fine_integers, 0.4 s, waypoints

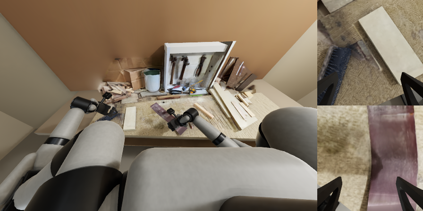R 435 -45 48, 33 25 -91, 61 -79 1, 79. L 487 409 156, 49 -22 -84, -42 -91 -1, 89. Base. Camera 63 63 646, 70 0 -72, 0 -100 -1
43483,-4543,4825,-27907,-9536,-6072,7873,48655,40869,15615,28436,-6207,8328,8913,0,0,0

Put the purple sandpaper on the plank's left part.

41960,-6685,6540,-28883,-11129,-7357,9000,48657,40889,15608,28446,-6198,8330,8907,0,0,0
